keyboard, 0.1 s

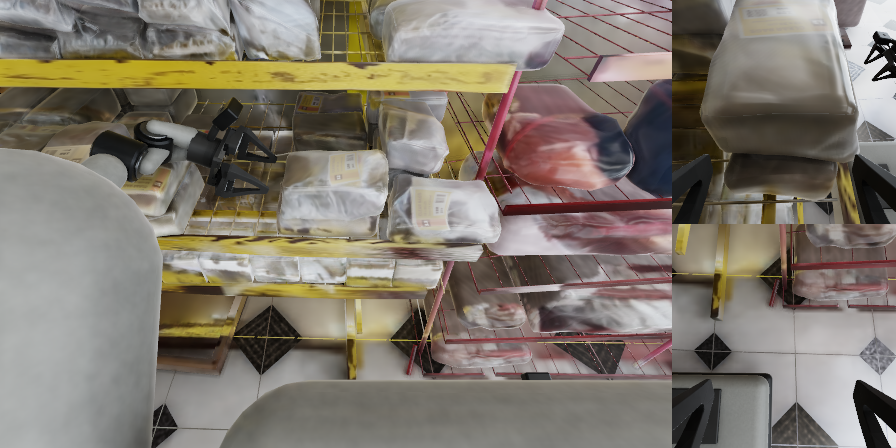R 343 721 172, 0 79 62, 100 0 0, 89. L -130 386 495, 91 42 -3, -4 0 -100, 88. Base. Camera 505, 0 73 69, 100 0 0

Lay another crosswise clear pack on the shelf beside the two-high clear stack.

L> d10 s1 z2
